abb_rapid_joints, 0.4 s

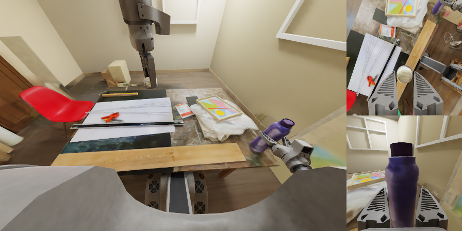R joints -101 5 49 -109 12 -8 32, 251 -599 169, 93 -27 -26, -28 -96 0, 119. L joints -86 16 138 -94 -93 69 -57, 292 126 511, 0 0 -100, -87 -50 0, 61. Base. Head 0 45. Camera -113 26 708, 70 0 -71, 1 -100 0
T_ROB_R: MoveAbsJ [-100.7,4.8,49.5,-108.9,12.0,-7.5,32.1], vmax, fine, tool0;
T_ROB_R: g_MoveTo 118.6;
T_ROB_L: MoveAbsJ [-85.9,16.3,138.1,-94.0,-92.9,68.8,-57.2], vmax, fine, tool0;
T_ROB_L: g_MoveTo 61.1;
Set_base [0.0,0.0,0.0];
Set_head [0.0,44.9];

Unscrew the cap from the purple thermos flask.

T_ROB_R: MoveAbsJ [-103.3,5.7,51.2,-118.9,14.4,-14.8,31.9], vmax, fine, tool0;
T_ROB_R: g_MoveTo 119.6;
T_ROB_L: g_MoveTo 20.2;
Set_base [-0.3,0.2,0.0];
Set_head [0.0,44.8];
